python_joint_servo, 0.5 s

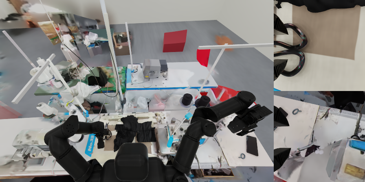R joints 45 -156 85 -46 42 -89 -90, 229 -669 366, 6 -16 -99, 95 30 1, 42. L joints 27 154 0 -131 -13 -5 -19, 367 275 31, 23 2 -97, -9 100 0, 48. Camera -52 -39 1123, 66 0 -75, -4 -100 -3
right.servo_j([0.779, -2.714, 1.488, -0.804, 0.737, -1.560, -1.570])
right.gripper.move(0.042)
left.servo_j([0.465, 2.696, 0.006, -2.291, -0.234, -0.083, -0.325])
left.gripper.move(0.048)

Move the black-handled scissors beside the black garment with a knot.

left.servo_j([0.474, 2.706, -0.011, -2.297, -0.254, -0.061, -0.309])
left.gripper.move(0.049)
